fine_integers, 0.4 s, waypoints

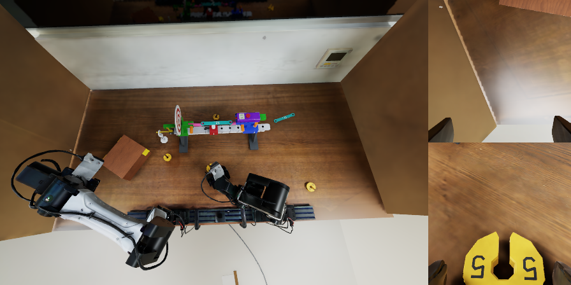R 219 35 15, 72 48 -50, 55 -84 0, 67. L 140 496 291, 26 47 -84, -35 -77 -54, 62. Camera 40 22 909, 35 0 -94, -3 -100 -1
21917,3497,1476,-23948,-7121,-13752,6681,13983,49608,29116,-25270,5633,-2093,6200

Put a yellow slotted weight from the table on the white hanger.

22219,3385,1483,-23900,-7204,-13736,6768,13976,49593,29144,-25260,5632,-2096,6296
